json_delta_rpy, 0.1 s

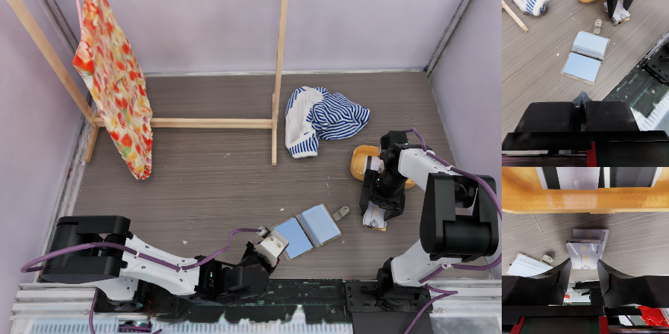R 217 -308 24, 3 0 -100, -27 -96 -1, 54. L 89 -30 58, 63 -61 -48, -70 -72 0, 0. Camera -172 0 960, 50 2 -87, 0 -100 -3

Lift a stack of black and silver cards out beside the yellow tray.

{"right": {"position": {"x": 0.0, "y": 0.5, "z": -0.1}, "grip": 0.57}}
